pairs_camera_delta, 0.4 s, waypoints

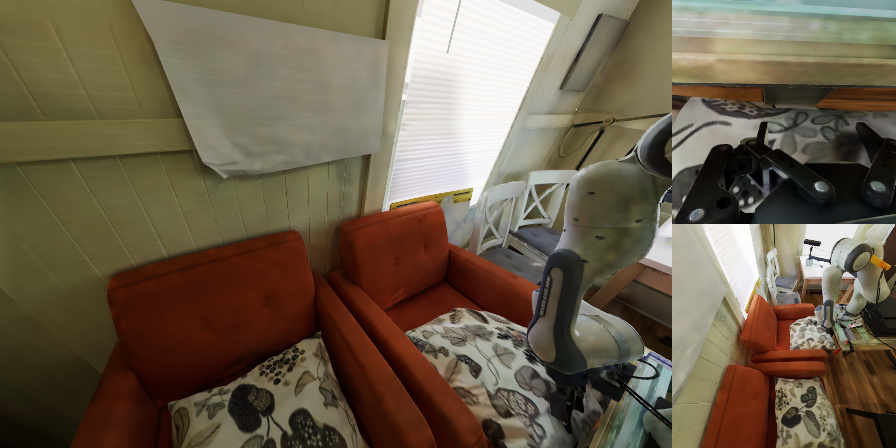R 610 507 544, 17 99 1, -87 16 -46, 87. Camera 548, 3 -86 -52

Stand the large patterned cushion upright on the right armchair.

position x=-26 y=-27 z=+34 rotation rx=+5.1 ry=-0.2 rz=+1.4 grip=+1
